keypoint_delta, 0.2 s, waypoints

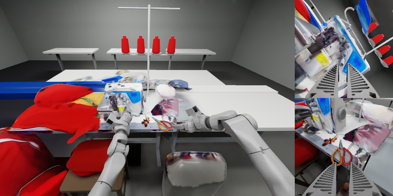R 194 568 560, -45 67 59, 80 0 60, 38. L -139 504 669, -2 1 100, 56 -83 2, 25. Base. Camera 651, 1 54 84, 100 -1 0

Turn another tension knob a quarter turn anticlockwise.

R500502501496498497502498503 L495493499507514500490484500 B500500500
